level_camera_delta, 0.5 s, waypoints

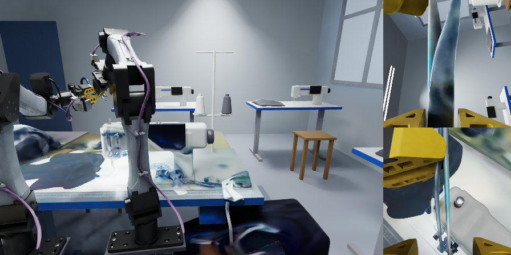R -325 91 844, -46 72 52, 69 -8 71, 33. L -385 101 890, 79 -11 60, -3 98 22, 16. Camera 467, 0 26 96, 100 0 0

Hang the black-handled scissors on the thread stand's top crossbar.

R490501507503498501499 L499501500499499500485
